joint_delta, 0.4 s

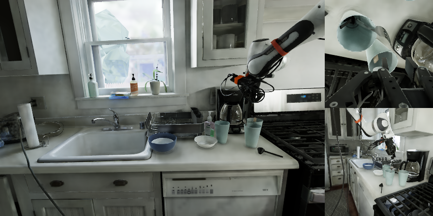R joints -4 4 -14 -119 -14 141 91, 604 -216 250, 25 -26 -93, 95 -11 29, 32. Camera 45 663 452, 85 -47 -22, -49 -87 -4

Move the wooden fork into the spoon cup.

R497512482513526473665499
